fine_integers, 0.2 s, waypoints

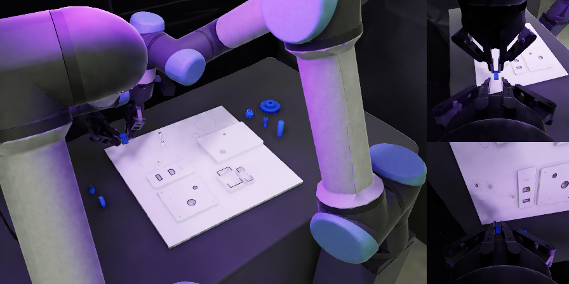R 553 23 107, 7 23 -97, -95 31 0, 11. L 568 65 100, -20 -58 -79, -94 33 0, 26. Camera -272 427 835, 59 -48 -65, -63 -77 0
55301,2282,10716,-17172,23799,2162,1074,56757,6495,10026,14796,-20899,5098,2643

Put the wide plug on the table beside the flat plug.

55308,2286,10701,-17178,23800,2161,0,56636,6190,9723,14789,-20842,5082,2673
